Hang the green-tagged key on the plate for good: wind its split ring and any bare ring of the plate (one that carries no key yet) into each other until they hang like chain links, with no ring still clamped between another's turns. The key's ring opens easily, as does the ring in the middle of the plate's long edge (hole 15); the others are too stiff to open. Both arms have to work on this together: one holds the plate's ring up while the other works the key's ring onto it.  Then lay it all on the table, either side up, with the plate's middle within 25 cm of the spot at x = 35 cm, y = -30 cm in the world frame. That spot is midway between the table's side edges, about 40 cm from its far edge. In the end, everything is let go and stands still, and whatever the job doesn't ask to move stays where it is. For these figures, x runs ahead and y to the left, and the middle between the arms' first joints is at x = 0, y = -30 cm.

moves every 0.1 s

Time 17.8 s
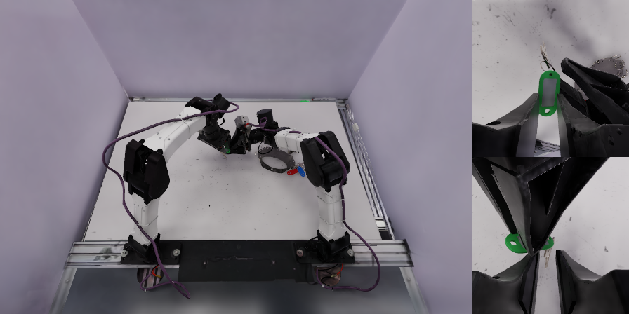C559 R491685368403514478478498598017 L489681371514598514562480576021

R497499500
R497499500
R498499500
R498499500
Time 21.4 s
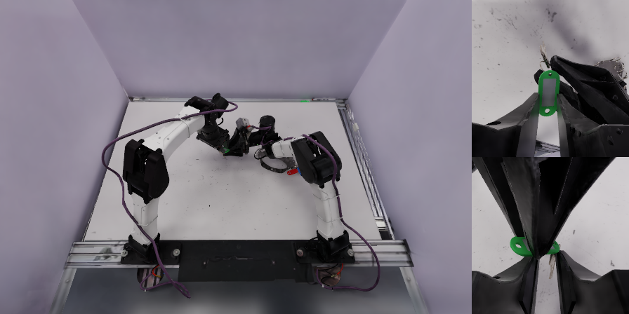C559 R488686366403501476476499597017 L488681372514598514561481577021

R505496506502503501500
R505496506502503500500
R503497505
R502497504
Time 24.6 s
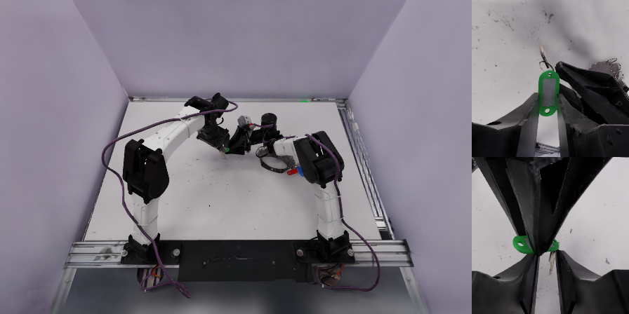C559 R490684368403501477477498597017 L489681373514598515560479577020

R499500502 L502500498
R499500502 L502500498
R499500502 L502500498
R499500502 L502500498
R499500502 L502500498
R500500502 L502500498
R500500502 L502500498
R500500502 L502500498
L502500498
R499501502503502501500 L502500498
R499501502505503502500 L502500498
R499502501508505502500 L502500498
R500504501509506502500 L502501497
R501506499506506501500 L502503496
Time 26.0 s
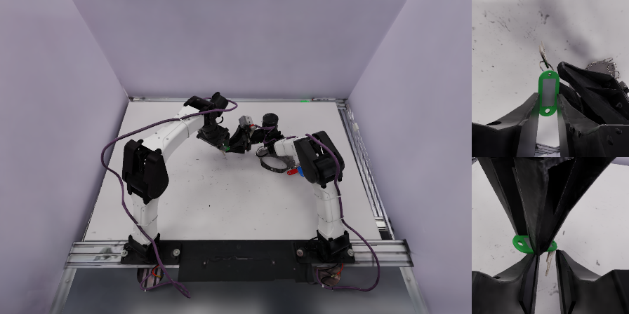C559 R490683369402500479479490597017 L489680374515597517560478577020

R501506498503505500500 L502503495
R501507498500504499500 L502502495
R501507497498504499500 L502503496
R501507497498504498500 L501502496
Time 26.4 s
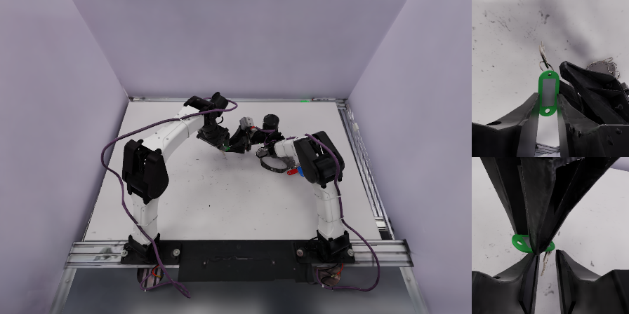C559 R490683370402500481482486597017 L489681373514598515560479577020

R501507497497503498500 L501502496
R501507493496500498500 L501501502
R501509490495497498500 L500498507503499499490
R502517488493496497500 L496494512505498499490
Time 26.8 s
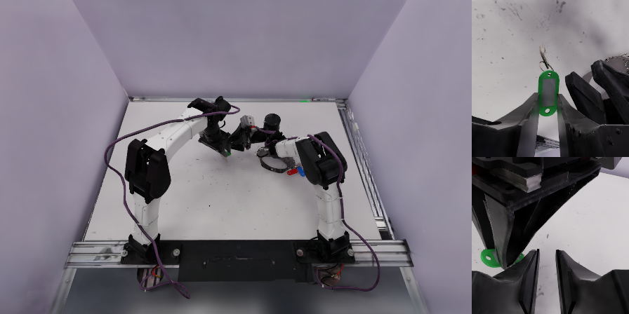C559 R489681372401499486487482597017 L490683369514599509562484577020

R502518489492496497500 L496493513506498499490
R502515491493496497500 L497493512506498500490
R501513494494497498500 L497493510505499500490
R501511495495497498500 L497494508504499500490
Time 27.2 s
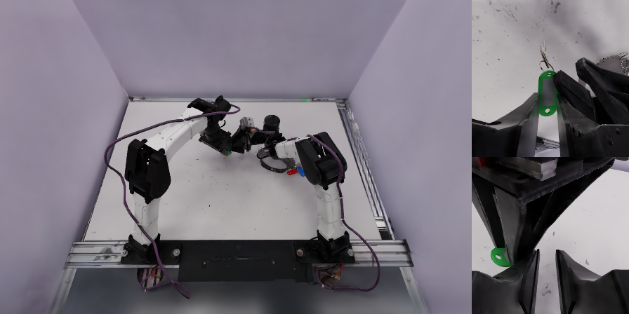C559 R490682370401500485485485598017 L491683370515598511562482576020

R501510497496498499500 L496494506503499500490
R500509497497498499500 L497494506503499500490
R500507497497498499500 L497494506503499500490
R500504498 L498494506503499500490
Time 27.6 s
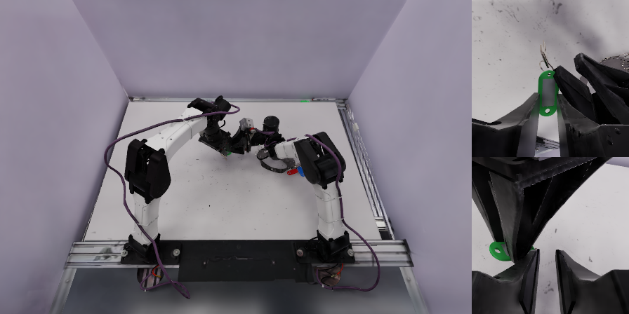C559 R490684370401501485485487598016 L490683369515598510562483576020

R500501498 L498494507504499499490
R500500498 L499494506504499499490
R500500498 L499494506504499500490
R500500498 L499494506503499499490
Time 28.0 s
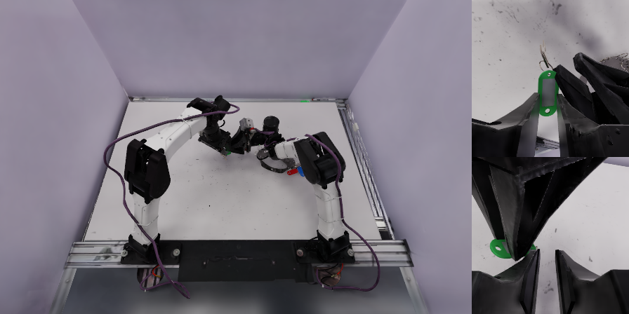C559 R490684370401501485485487598016 L490682370515598511562482576020

R501500498 L500496505503499500490
R501501497 L500497505
R501501497 L501497504
R500501497 L502498504
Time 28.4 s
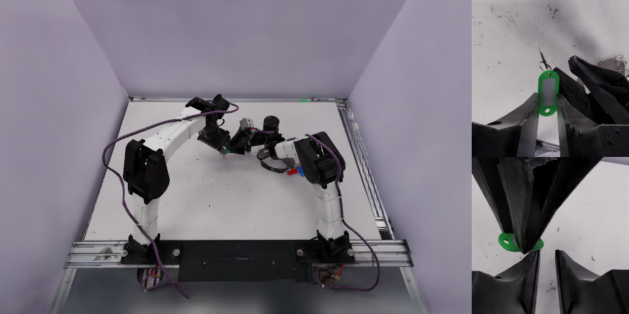C559 R490685370401501484484488598016 L489682371514598513562481576020

L503499501
R498496506503504501500 L504502491496501499490
R498495509504505501500 L504504487494502499490
R499495509504506501500 L504504486494502500490
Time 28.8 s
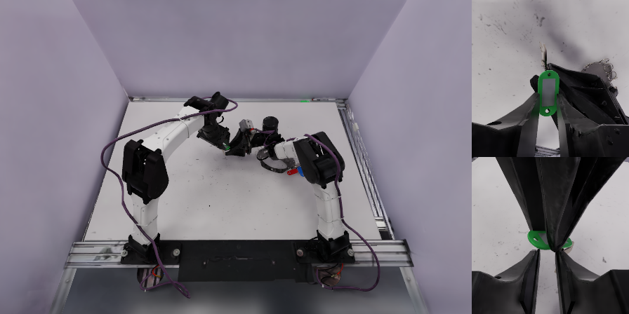C559 R490686367402501479479492597016 L489680375514597519560476576020

R499495508504505501500 L503504487494502500490
R499495507504504501500 L502504489494501500490
R500495505504503501500 L501504492496501500490
R500495503503502501500 L502504495
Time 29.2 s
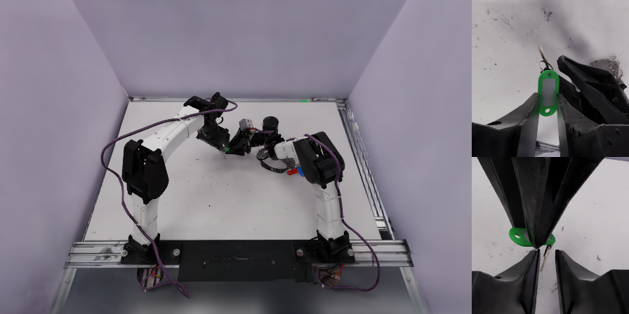C559 R490686369402501483483491598016 L489680372515598515561479577020

R500496501 L501504498
R500496500 L501504499
R501497499 L501504499
R501497499 L501504500
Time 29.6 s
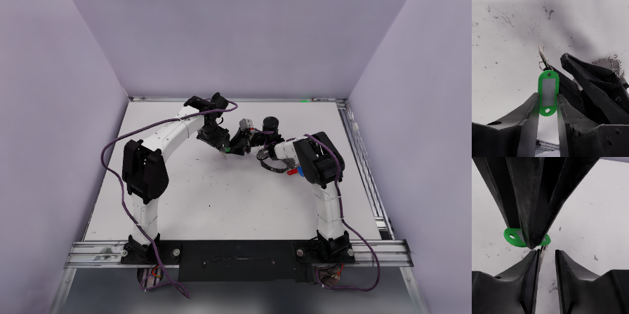C559 R490686369401501484484490598016 L489680372515598515561479577020

R501497499 L501504500
R500496499 L500504500
R500496499 L499504501
R500496500 L499504501
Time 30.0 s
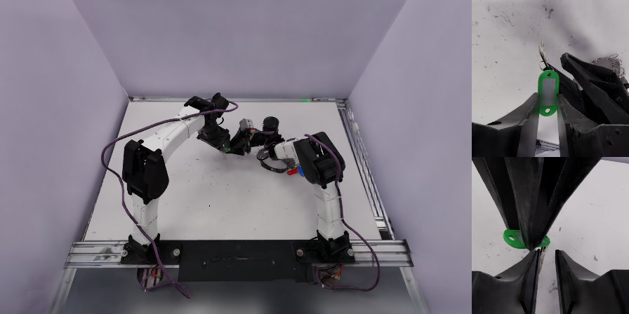C559 R490685369401501484484489598016 L489680372515598515561479576020

R500498499 L499504501
L499503501
L499503501
L500503501
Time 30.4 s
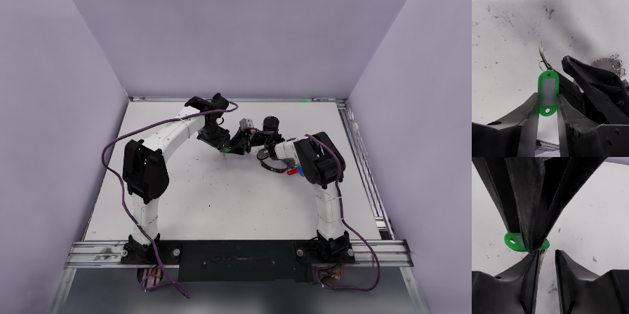C559 R490685369401501484484489598016 L489681372515598514561480576020

L500502500
hold
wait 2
R500501499497499505500
R500501497494498510500
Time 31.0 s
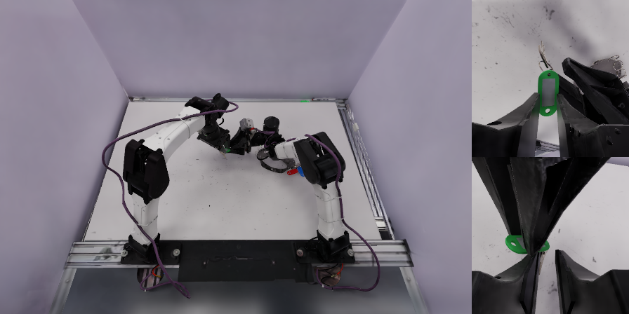C559 R490684369401499484484489598016 L489681372515598514561480577020

R500501498495498509500
R500501498496498507500
R501497500498499504500
R500497502
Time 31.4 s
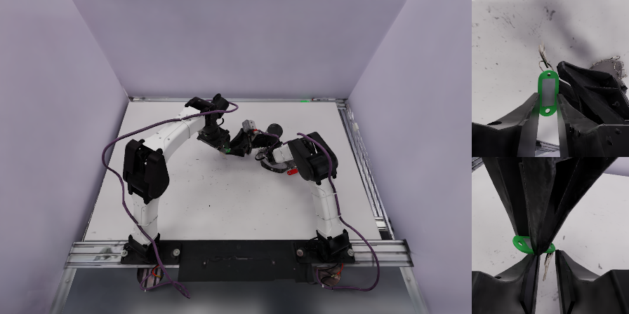C559 R490684367402492482482490598016 L489681372515598514561480577020

R500502503
R500502504
R499502504
R499502504
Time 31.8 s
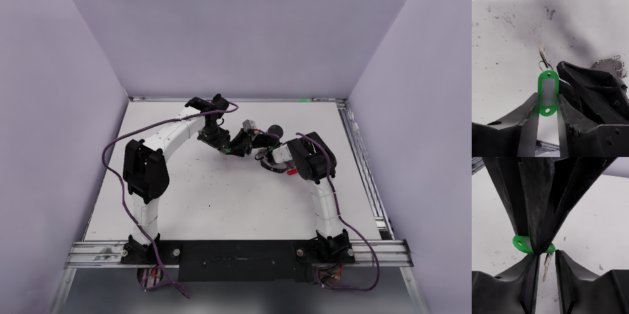C559 R490684367402491481482491598016 L489681372515598514561480577020

R500502504
R500502503
R500502503
R500502502
R500502502
R500502501
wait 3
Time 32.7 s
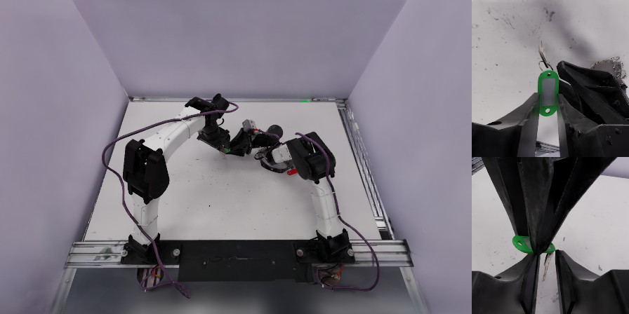C559 R490684368402491481482491598016 L489681372514598514561480577020

hold
L501496500
L501494500
L501494500
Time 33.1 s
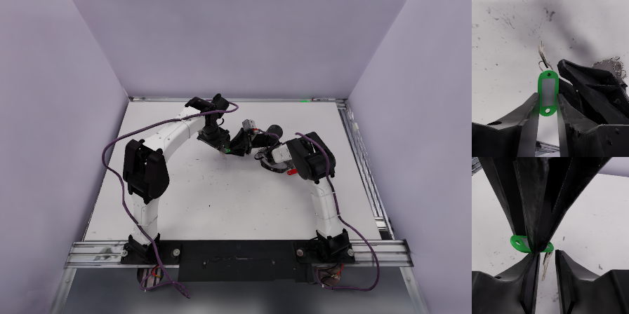C559 R489684368402491482482492598016 L489681372514598514561480577020

L501494500
L501494500
L502494500
L502494501
L502494501
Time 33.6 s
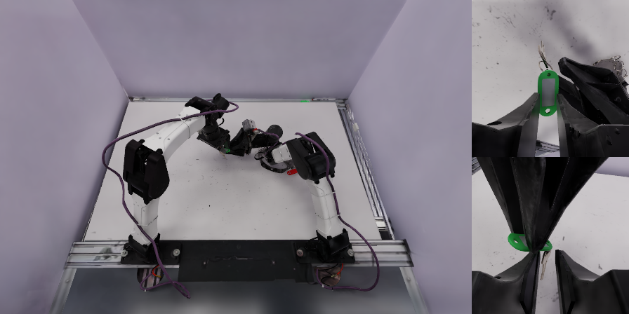C559 R489684368402491482483492598016 L489681372514598514561480576020

L501495501
hold
hold
hold
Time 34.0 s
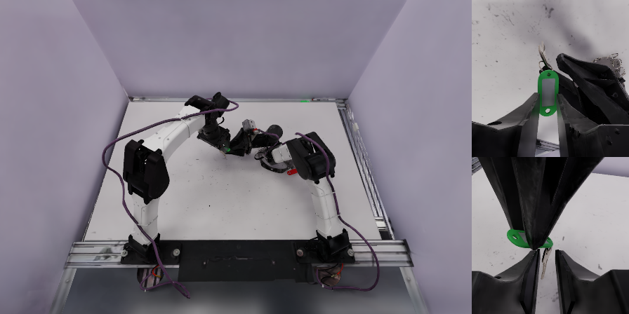C559 R489684368402491482483491598016 L489680372514598514561480576020

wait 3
L501503501
L501505501
L501504501
L501504501
L501504501
L501504501
L501504501
L501504501
L500504501
L500504501
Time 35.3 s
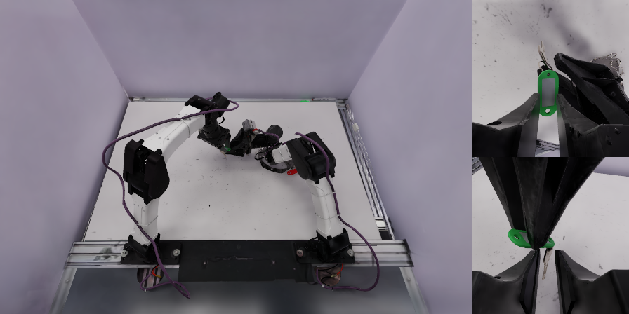C559 R489685368402491482483492598016 L490679372515598515561479576020

L500504500
L499504499
L499504499
L499502499
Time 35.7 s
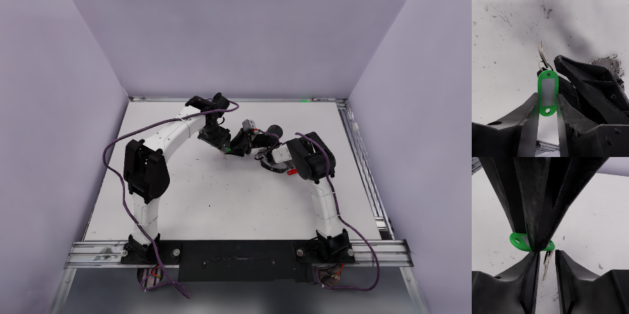C559 R489685368402491482483492598016 L490680372515598515561479576020

hold
hold
hold
R500499500500500500484
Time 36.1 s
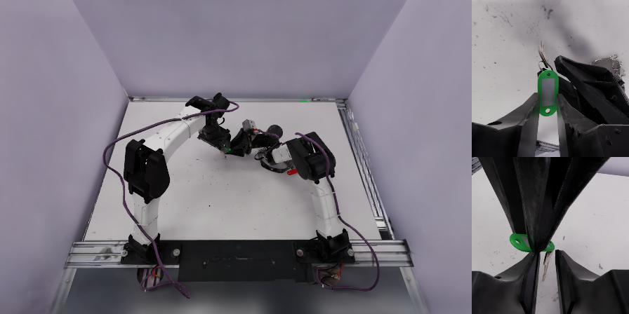C559 R490685368402491482483492598013 L490681372515598514561480577020

R500499500500500500484
R500499500500500500491
hold
hold
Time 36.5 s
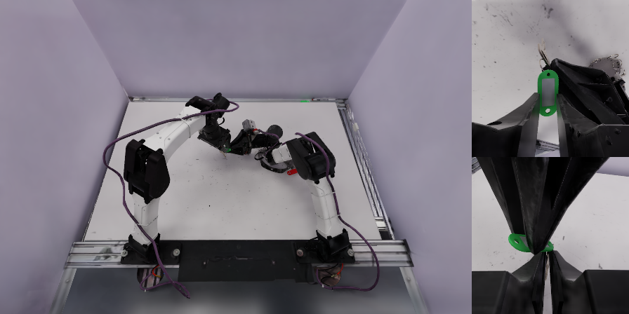C559 R489685368402491482483492598003 L490681372515598514561480577020

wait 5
R500499500500500500514
R500499500500500500508
R500500500500500500507
hold
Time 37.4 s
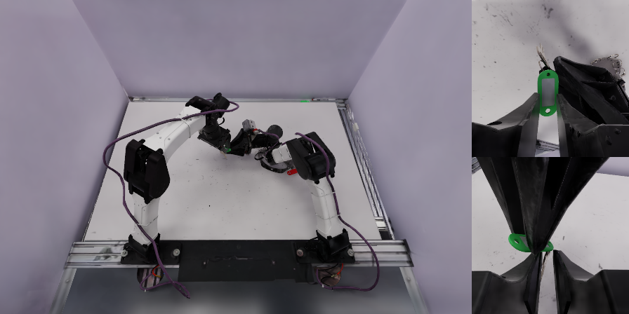C559 R489685368402491482483492598011 L490681372515598514561480577020

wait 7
L499500500
L498501499
L498501499
L499501499
L499501499
L499501498
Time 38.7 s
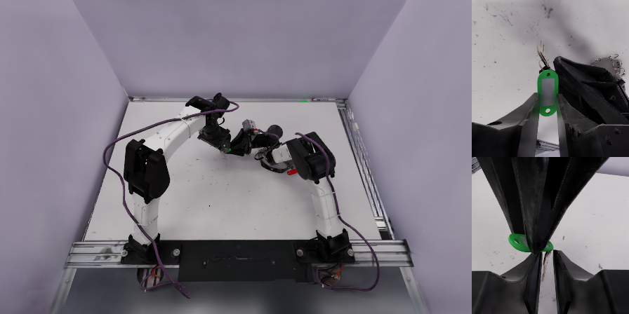C559 R489685368402491482483492598011 L490681372515598514561480577020

L499501499
hold
L500498501
L501498501
L501498501
L501497501
L500497501
L500497501
L500497501
R500500499 L501497500
R500501498 L501497500
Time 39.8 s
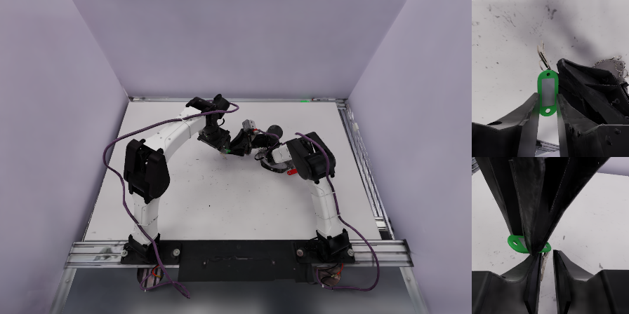C559 R490685368402491482483492598011 L490682371514598513561481577020

R500501498 L501497500
L500497500
L499498499
L499498499
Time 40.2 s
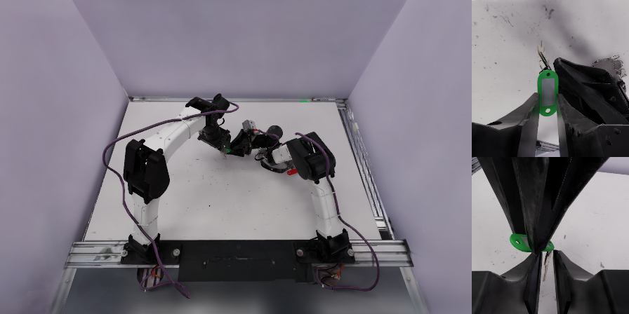C559 R490685368402491482483493598011 L490681372515598514561480576020

hold
hold
hold
hold
R499498500
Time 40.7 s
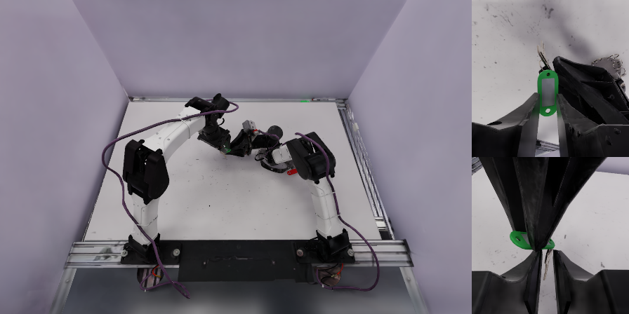C559 R490685367402491482483492598011 L490681372515598514561479576020

R499498501
R499498501500500500489
R499498501500500500489
R499498501500500500495
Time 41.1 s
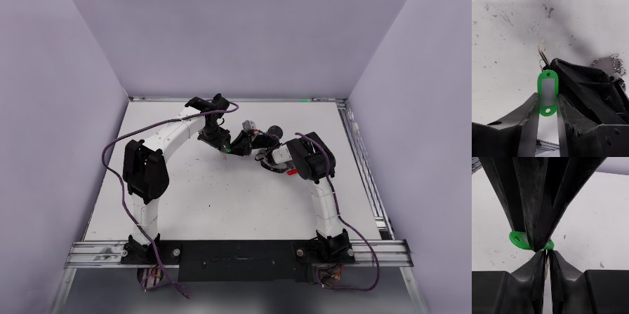C559 R490685368402491482483492598003 L490681372515598514561479576020

R499498500
R499498500
R499498500
hold
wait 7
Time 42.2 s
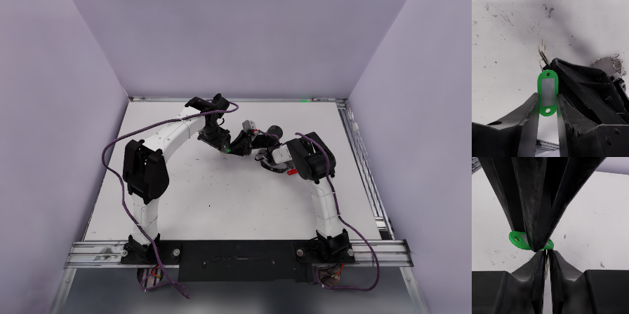C559 R490685368402491482483492598003 L490681372515598514561479576020

hold
hold
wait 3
R500499501501500500514
R500499501501500500508
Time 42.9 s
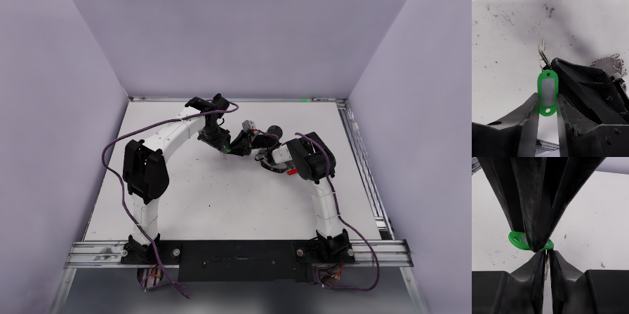C559 R490685367402492482483493598008 L490681371515598514561480576020

R500499501501500500506
hold
hold
hold
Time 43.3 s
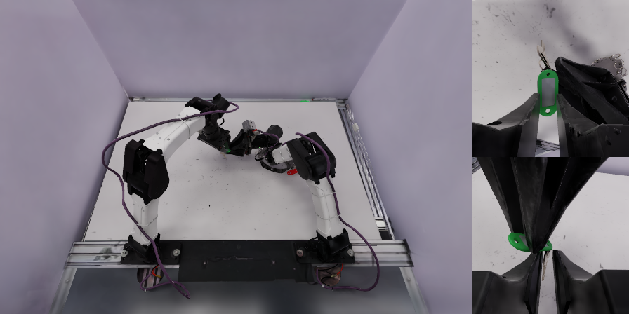C559 R490685368402492482483492598010 L490681371515598514561480576020

hold
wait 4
R500500500 L500500501501500494490
R500499500 L499499501502500488490
R500498500 L500497501503500482490
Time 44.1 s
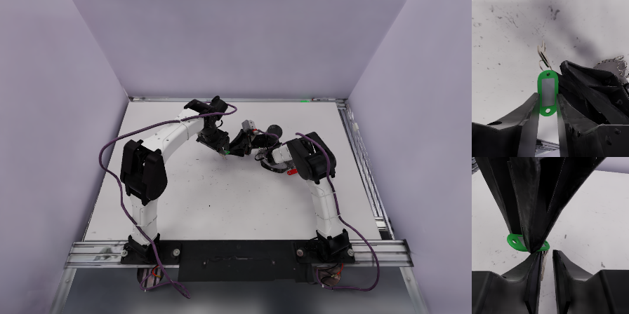C559 R490685367402492482482493598010 L488683370517598513560479577020

R500496500 L501492503505500478490
R500495501 L506487508507500475490
R500495501 L509484510509501473490
R500495501 L511482511509502478490
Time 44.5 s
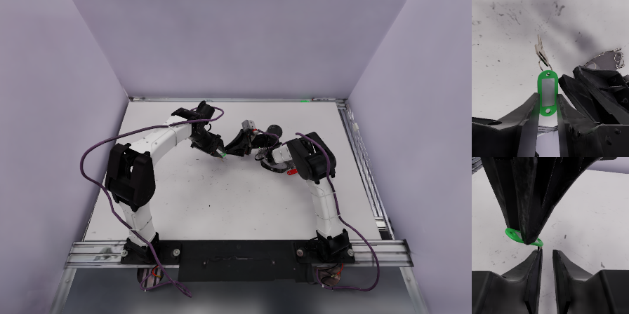C559 R490685368402492482482493598010 L486685368533593514554469578020

R500495500 L511483511508502484490
R500495500 L512483511507502489490
R500496500 L510486509506502492490
R500498500 L507488506504501494490
